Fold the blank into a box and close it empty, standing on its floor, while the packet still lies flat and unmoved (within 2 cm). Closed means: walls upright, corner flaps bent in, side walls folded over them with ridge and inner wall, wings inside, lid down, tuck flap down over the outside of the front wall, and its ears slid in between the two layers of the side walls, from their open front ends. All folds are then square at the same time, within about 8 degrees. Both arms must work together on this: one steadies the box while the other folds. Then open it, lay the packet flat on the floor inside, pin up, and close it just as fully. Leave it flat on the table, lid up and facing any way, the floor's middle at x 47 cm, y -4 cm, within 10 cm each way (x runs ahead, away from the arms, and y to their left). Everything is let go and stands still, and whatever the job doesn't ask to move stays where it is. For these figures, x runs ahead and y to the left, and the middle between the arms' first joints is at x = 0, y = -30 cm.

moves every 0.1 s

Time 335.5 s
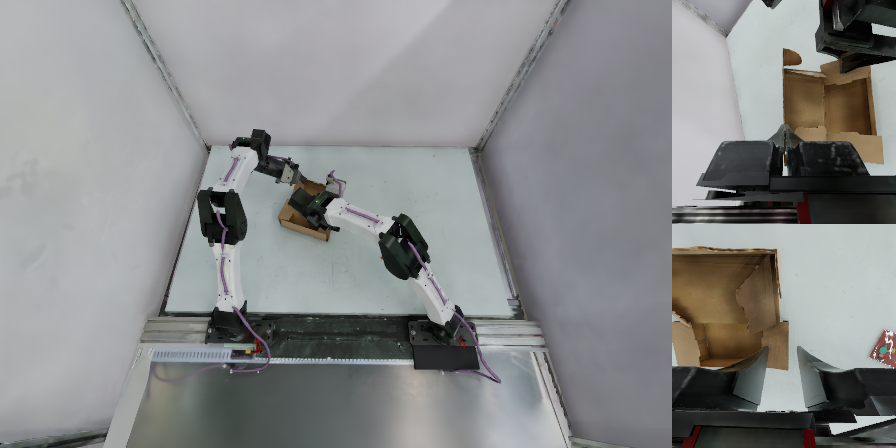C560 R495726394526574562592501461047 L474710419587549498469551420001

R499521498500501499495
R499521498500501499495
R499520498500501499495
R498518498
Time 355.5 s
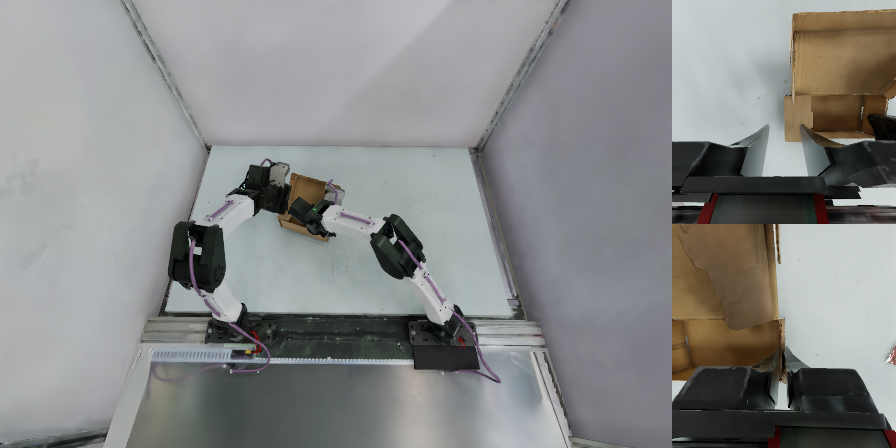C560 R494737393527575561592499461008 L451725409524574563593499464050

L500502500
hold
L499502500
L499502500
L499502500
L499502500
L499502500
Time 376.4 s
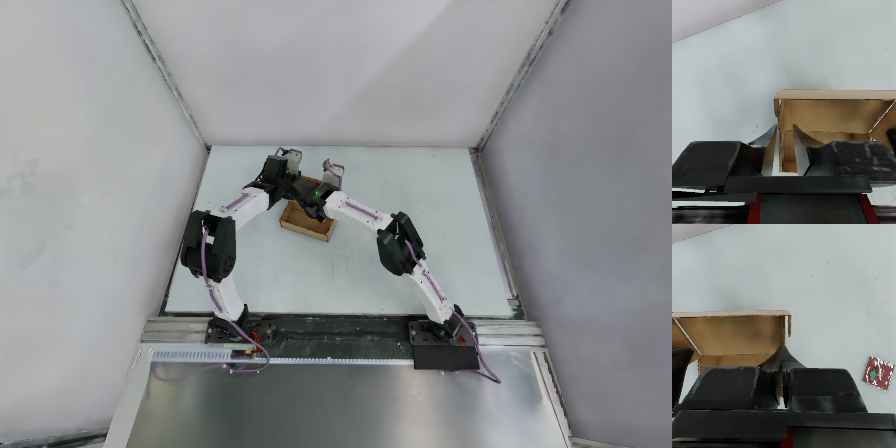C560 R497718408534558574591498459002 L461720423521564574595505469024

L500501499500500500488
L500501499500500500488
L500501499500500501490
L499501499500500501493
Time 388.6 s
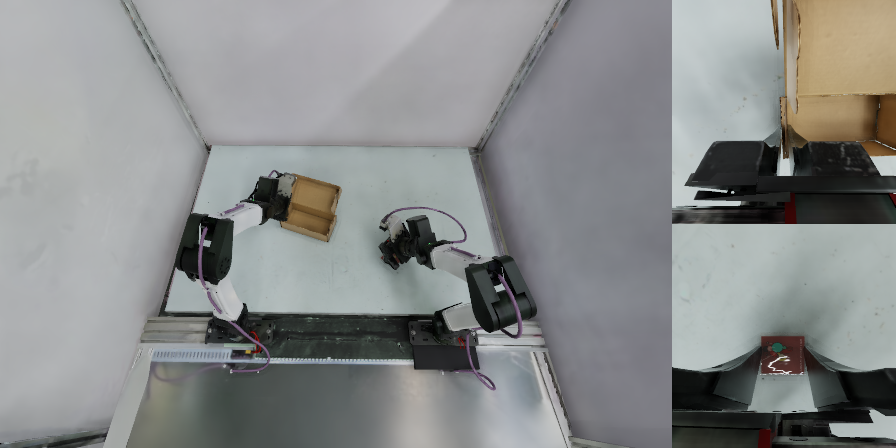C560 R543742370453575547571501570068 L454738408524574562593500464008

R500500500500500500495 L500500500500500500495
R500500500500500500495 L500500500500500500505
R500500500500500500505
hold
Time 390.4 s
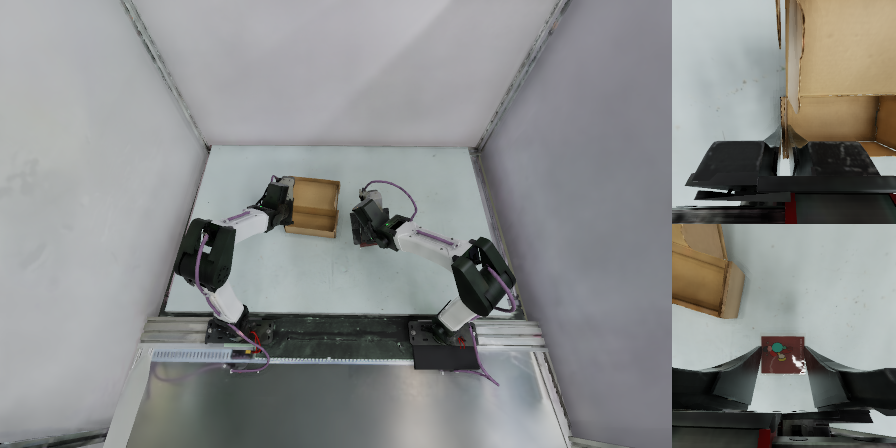C560 R523725381495578563600500508068 L456737404510574567599500485008

R465476524505533499500 L502502484499497500500
R477480518506523499500 L500502487
R494486510505516498500 L499502488
R510492501503511496500 L500502488
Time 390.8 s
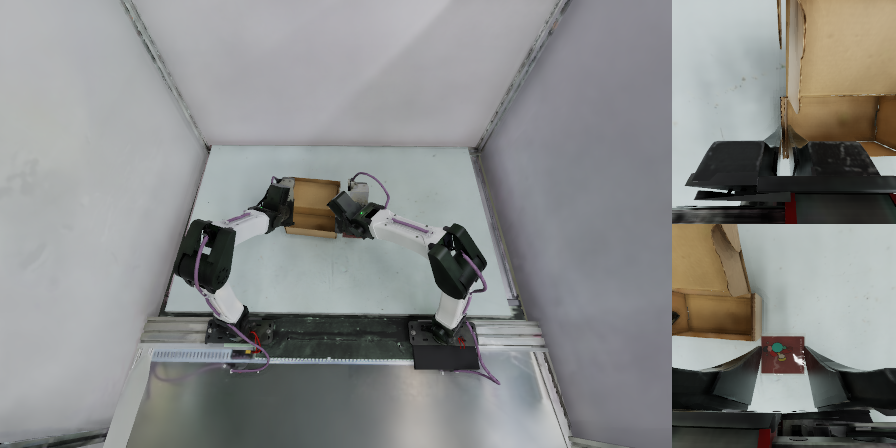C560 R513722386505577564599502490068 L456737403509574567599500487008

R512491501503508496500 L500502488
R509490503504506496500 L500501490
R507489504504505497500 L501500495
R506489504504504497500 L500500497
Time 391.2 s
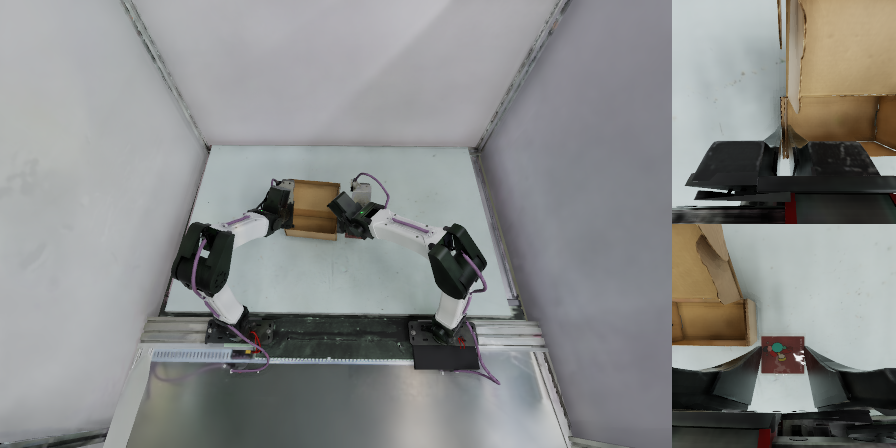C560 R515722386509576564599500486068 L456737401509574567599500488008

R503491504503503498500 L500502498
R502495502 L500502498
R500498500 L500502499
L500501499
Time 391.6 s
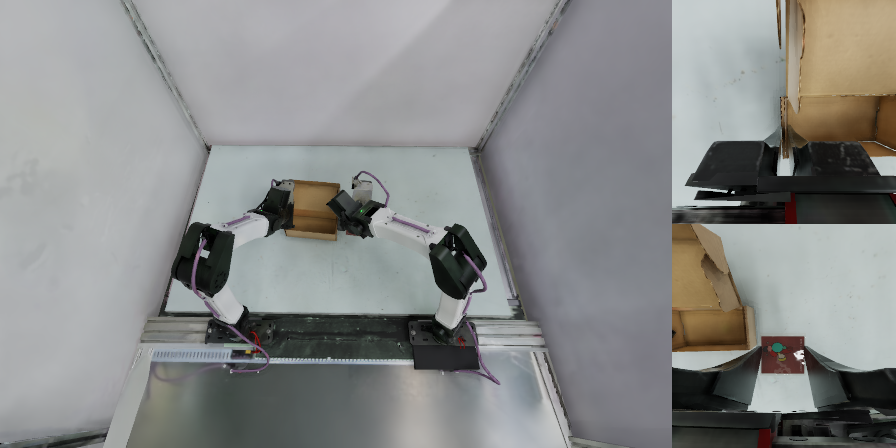C560 R516720387512574566599499483068 L456737401508574567599500488008

R498501499
hold
hold
hold
L500500500500501500519
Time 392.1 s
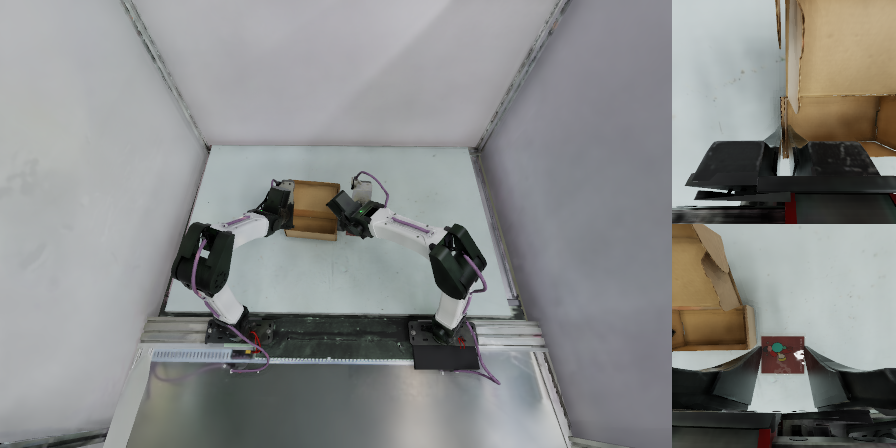C560 R516720386512574566599498483068 L456737401508574567599500488009

L500500500500500500519
L500500500500500500516
hold
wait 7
L498493495497500501500
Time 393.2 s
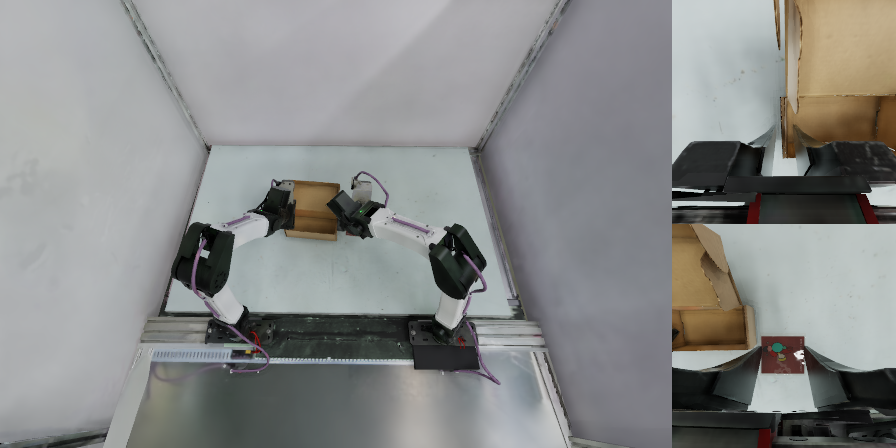C560 R516720386513574566599498483068 L456737400508574566599500488026

L496485491495500502500
L497472494497499502500
L500458504501498500500
L507452517507499499500
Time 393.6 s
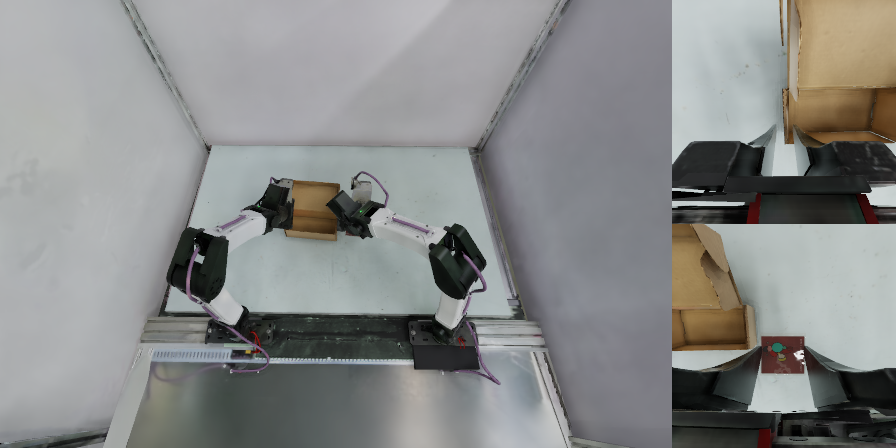C560 R516720386512575565599498483068 L455733398507577563599501488026

L510454524509499498500
L510468529509499499500
L507480530507499500500
L504489530506498501500
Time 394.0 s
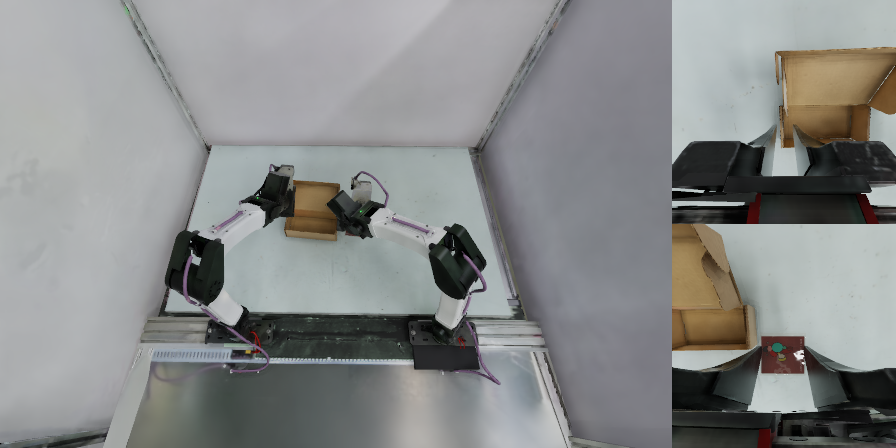C560 R516720386512575566599499483068 L458721405508571570599500488026

L503497526504499501500
L503499525503499501500
L503496524504499500500
L503493526505499500500
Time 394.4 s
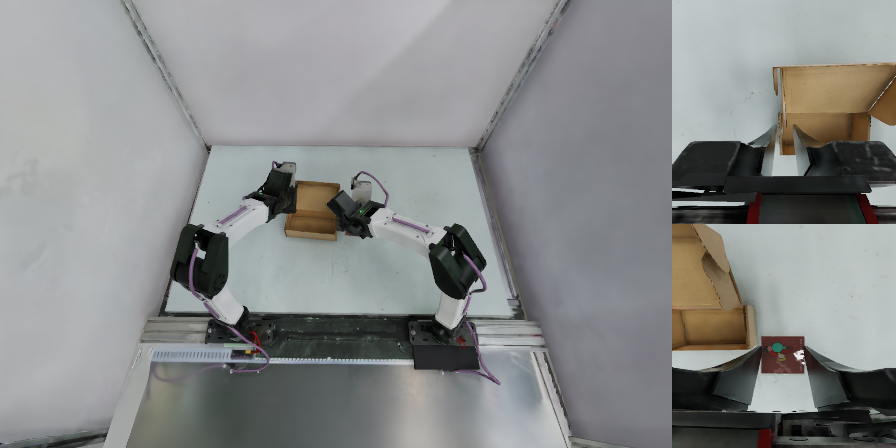C560 R516720386512575566599499483068 L459722408507571570599501489026

L502494525505499500500
L501495524504499501500
L500496525504499501500
L500495524504499501500
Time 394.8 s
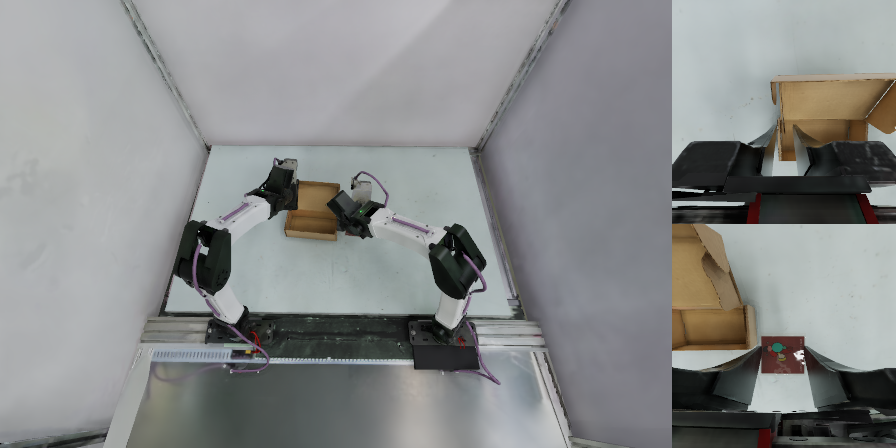C560 R516720386512575566599499483068 L460721411507570571599501489026

L499496520504499501500
L499496517504499501500
L498497515503499500500
L498496515503499500500
L498497515503499500500
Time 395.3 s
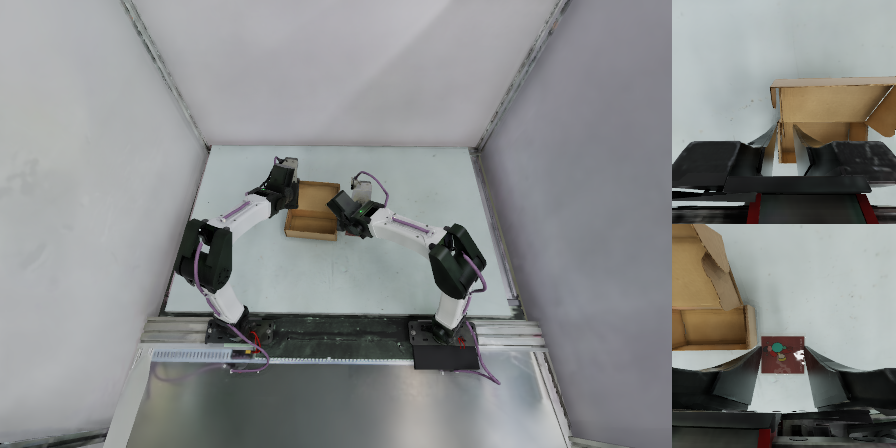C560 R516720386512575566599499483068 L460721412507570571599501489026

L499497515503499500500
L499497513503499500500
L499498509
L497498505
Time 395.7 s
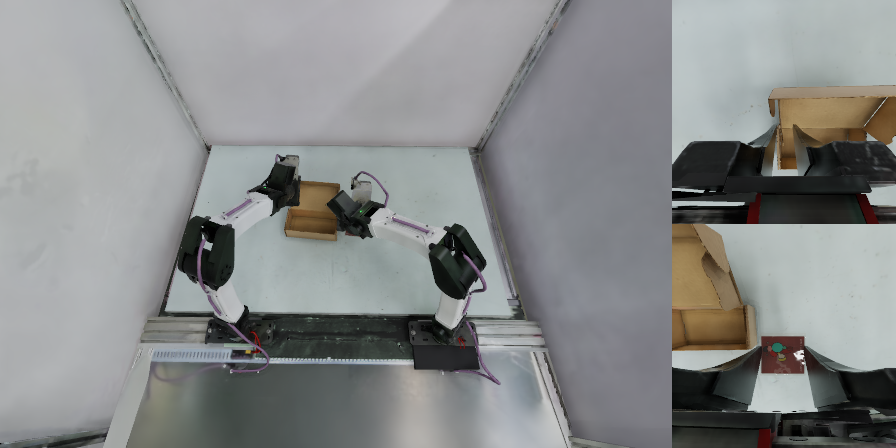C560 R516720386512575566599499483068 L460721415507568573599501489026

L497498503
L498499501
hold
hold
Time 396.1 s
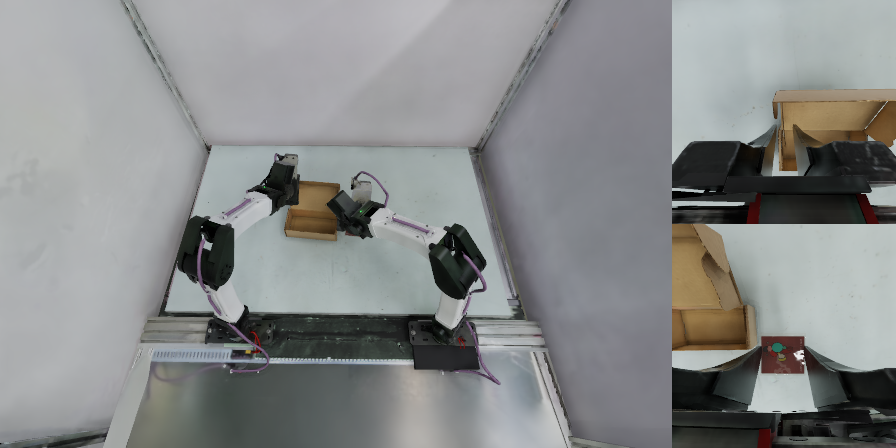C560 R516720386512575566599499483068 L460720416507568573599502490026

hold
L499501499500500500494
L498501499500500500494
L498501499500500500488
L498501499500500500489
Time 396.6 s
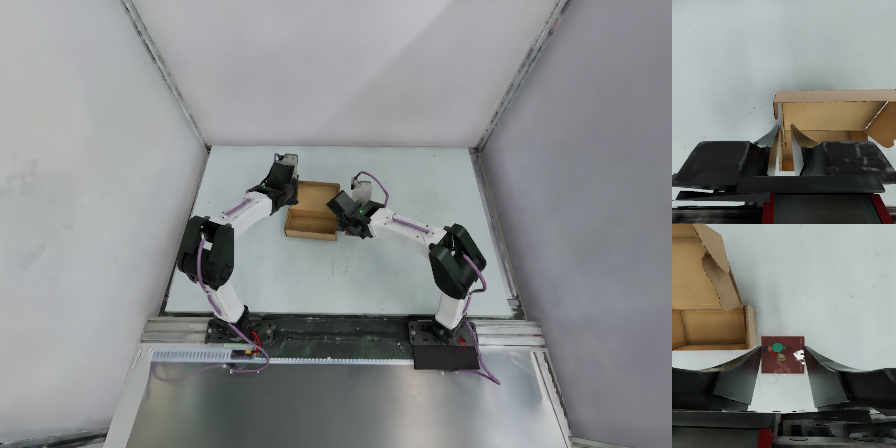C560 R516720386512575566599499483068 L460720416507567574599502490019

L499501499499500500490
L499501498499500500493
L499501498499500500494
L499501498499501500495
